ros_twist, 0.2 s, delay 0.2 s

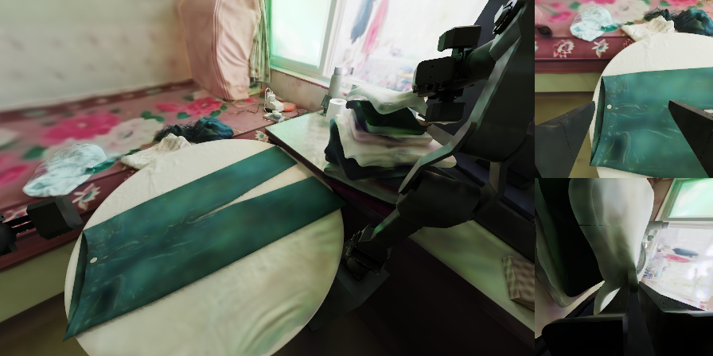R 166 -580 420, 60 -57 -56, 46 -33 83, 8. L 356 307 271, 75 0 -66, 1 -100 0, 86. Camera -19 23 561, 61 -38 -69, -53 -85 0

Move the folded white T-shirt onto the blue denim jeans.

right_twist: {linear: {x: 0.048, y: -0.025, z: 0.243}, angular: {x: -0.57, y: -0.75, z: -0.03}}
right_gripper: {position: 0.000}
left_twist: {linear: {x: 0.000, y: 0.000, z: 0.000}, angular: {x: 0.00, y: 0.00, z: 0.00}}
left_gripper: {position: 0.086}
